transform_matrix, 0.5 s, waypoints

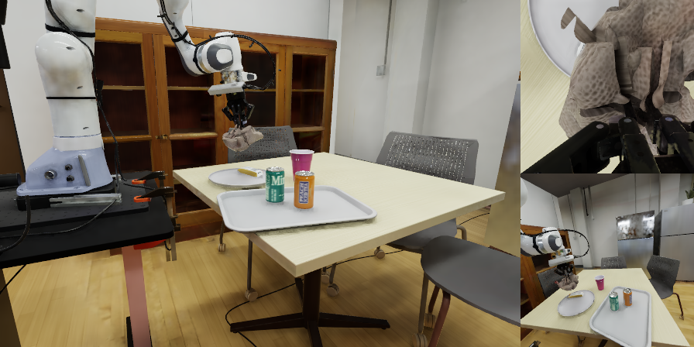R 543 174 201, 17 4 -98, -72 69 -10, 13. Camera 118 -954 317, 40 88 -25, 91 -41 0
matrix: -0.678 -0.715 0.170 0.543 -0.721 0.692 0.036 0.174 -0.144 -0.098 -0.985 0.201; gripper: 0.013

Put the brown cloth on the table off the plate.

matrix: -0.406 -0.860 0.309 0.700 -0.879 0.460 0.127 0.300 -0.251 -0.220 -0.943 0.181; gripper: 0.000
